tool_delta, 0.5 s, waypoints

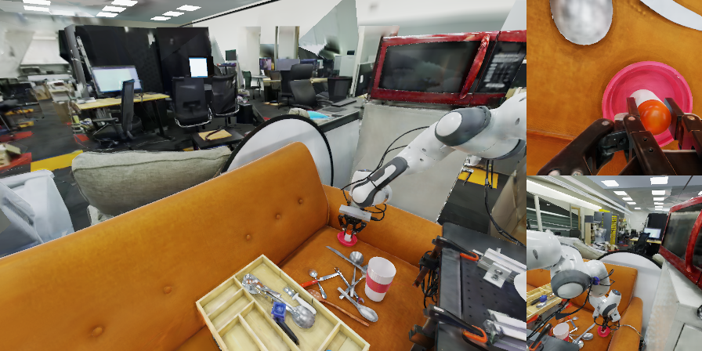R 418 801 801, -12 98 -17, -85 0 53, 30. Camera 903, -1 49 87, 100 3 0

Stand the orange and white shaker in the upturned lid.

R496502511500499500470
